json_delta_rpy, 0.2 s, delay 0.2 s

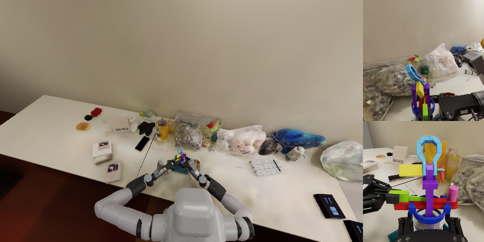R 489 49 135, 76 63 -17, 64 -77 -1, 62. L 452 96 182, 63 -77 -11, -77 -64 0, 9. Camera -42 72 1269, 65 -1 -76, 0 -100 2

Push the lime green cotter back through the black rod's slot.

{"right": {"grip": 0.75}, "left": {"position": {"x": -0.4, "y": -0.1, "z": 0.0}, "grip": 0.00}}
